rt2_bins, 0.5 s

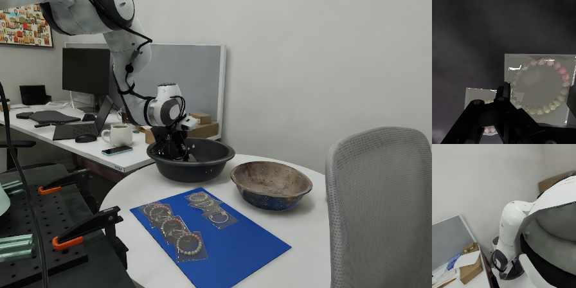R 665 355 34, 27 7 -96, 29 95 15, 65. Camera 82 -538 447, 62 73 -30, 77 -63 5

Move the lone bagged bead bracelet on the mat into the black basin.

0 128 128 127 128 128 128 0
